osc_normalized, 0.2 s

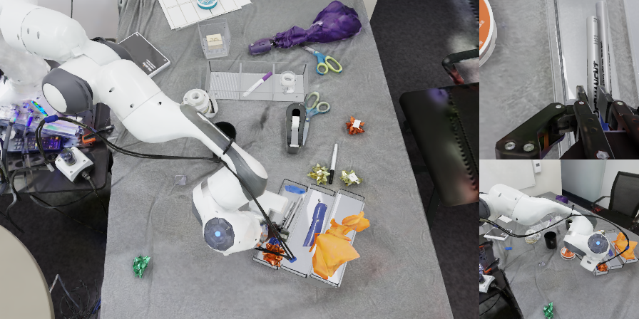R 680 -455 34, 44 30 -85, 82 -52 24, 18. Camera 561 -820 1161, 3 46 -89, 100 -6 0

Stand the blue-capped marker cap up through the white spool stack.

[-0.004, -0.002, 0.000, 0.000, 0.000, 0.000, 0.59]
